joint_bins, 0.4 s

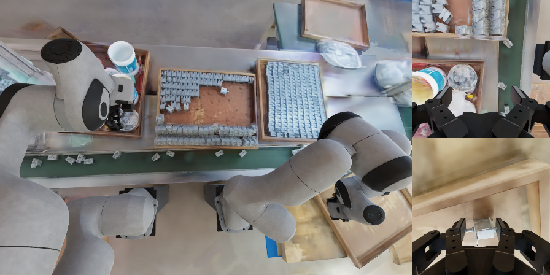R joints -41 42 -45 -130 96 157 56, -50 -771 14, 0 -33 -94, 100 5 -2, 44. L joints 0 -41 0 -153 0 112 45, 331 229 315, 0 0 -100, -100 -1 0, 85. Camera 82 0 960, 24 -11 -96, -3 -99 10

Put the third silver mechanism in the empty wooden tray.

128 128 128 128 126 127 131 173 128 128 128 128 128 128 128 255
